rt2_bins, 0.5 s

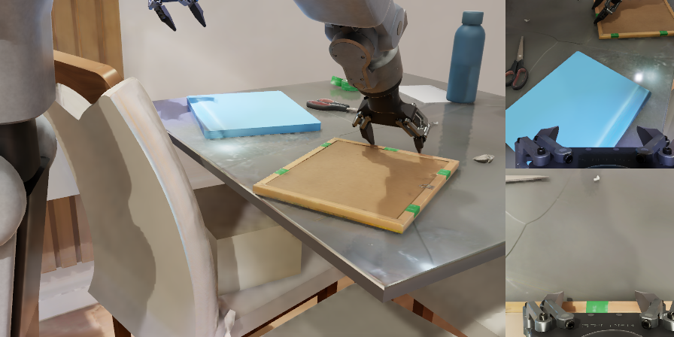R 652 79 15, 43 45 -78, 73 -68 1, 83. L 315 445 187, 45 -48 -75, -73 -68 0, 92. Camera 263 -749 319, 15 92 -36, 99 -16 0

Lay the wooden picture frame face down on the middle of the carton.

0 93 96 128 129 128 135 48 128 128 128 128 128 128 26
